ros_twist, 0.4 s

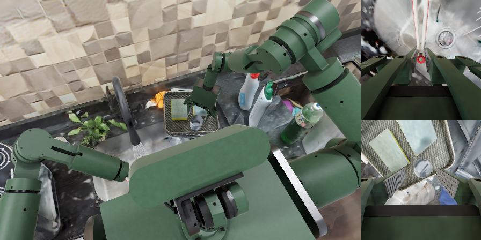R 488 -208 135, 6 10 -99, -71 -70 -11, 69. L 335 119 23, 19 20 -96, 62 -78 -4, 17. Base. Camera 17 53 1031, 46 -18 -87, -36 -93 0

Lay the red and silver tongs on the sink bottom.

right_twist: {linear: {x: 0.000, y: 0.000, z: 0.000}, angular: {x: 0.00, y: 0.00, z: 0.00}}
right_gripper: {position: 0.070}
left_twist: {linear: {x: 0.039, y: -0.089, z: -0.079}, angular: {x: -0.12, y: 0.02, z: 0.06}}
left_gripper: {position: 0.000}
cmd_vel: {linear: {x: 0.000, y: 0.000}, angular: {z: 0.000}}
